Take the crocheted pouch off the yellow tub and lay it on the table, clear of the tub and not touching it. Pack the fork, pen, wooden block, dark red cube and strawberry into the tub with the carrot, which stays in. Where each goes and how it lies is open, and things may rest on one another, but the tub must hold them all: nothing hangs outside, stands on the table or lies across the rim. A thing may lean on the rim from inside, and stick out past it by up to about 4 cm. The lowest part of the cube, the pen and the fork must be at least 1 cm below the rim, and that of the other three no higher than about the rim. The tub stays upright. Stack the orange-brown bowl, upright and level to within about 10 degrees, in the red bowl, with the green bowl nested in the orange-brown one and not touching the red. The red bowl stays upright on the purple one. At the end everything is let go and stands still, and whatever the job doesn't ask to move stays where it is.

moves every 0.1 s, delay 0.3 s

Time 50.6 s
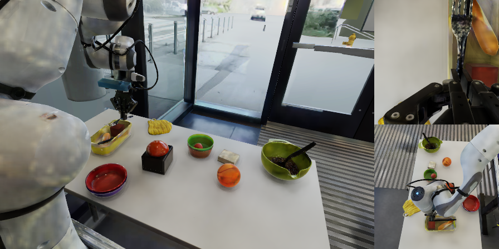C531 R435625462493598479406501533010e452499372

R498493494497503502491
R498491495497503502491
R497490495497503502491
R497491496498503502491
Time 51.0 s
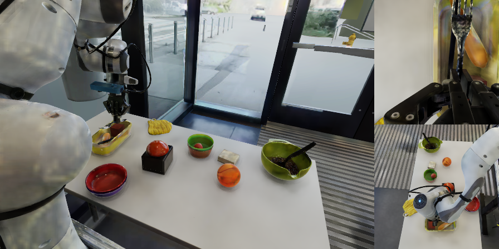C531 R429628460493597477405501532010e449501374

R497492498499502502491
R497493498
R499495497
R499496497
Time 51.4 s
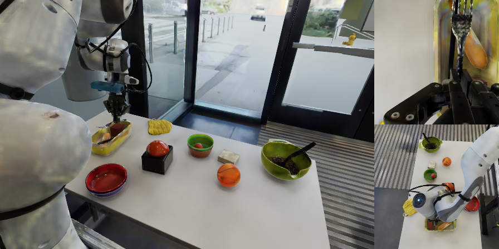C531 R429627459492597475406501534010e450501373

R500498498
R500499498
R500500497
R501501497
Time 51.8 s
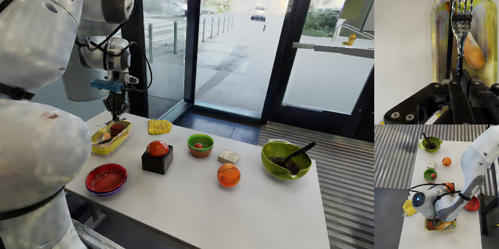C531 R429626459490596475406500535010e450500373

R501501497
R501500498
hold
hold
hold
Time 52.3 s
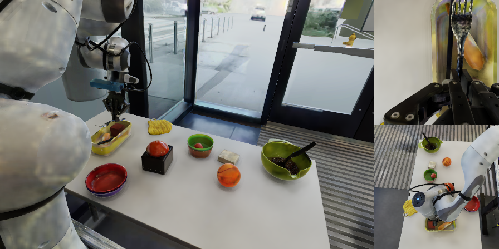C531 R429626459490596475406500535010e450500373

hold
R500501501
R500502502
R500502502
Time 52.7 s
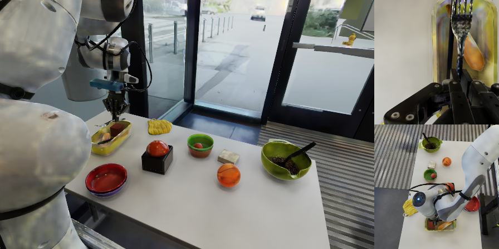C531 R429625458491596475406500535010e450499373

R500501502
R500512501
R500524500
R500536500
R499545501
R499545503
R499540505
R499532506
